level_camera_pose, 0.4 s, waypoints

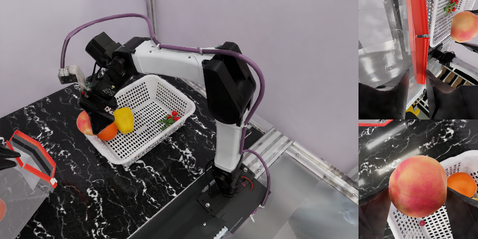R -244 506 417, -70 63 -34, -29 20 94, 74. L -414 492 287, 52 67 53, 46 -74 49, 25. Camera 698, 0 77 64, 100 0 0
R439627354430563466471520594074 L396623322552567553546426549025

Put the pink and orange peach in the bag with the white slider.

R422616345426535442440506580053 L396623322553566553545425548000
